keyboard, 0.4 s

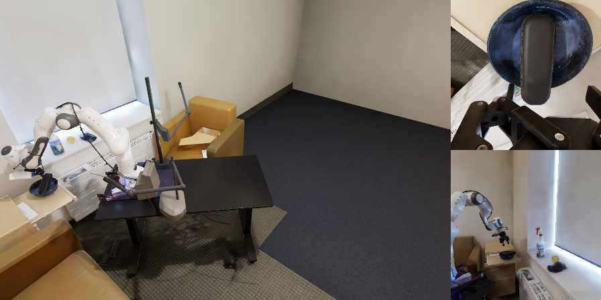R -1350 1249 1469, -5 93 37, -99 -1 -11, 90. Camera 1367, 0 57 82, 100 0 0

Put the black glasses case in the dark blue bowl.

> r1
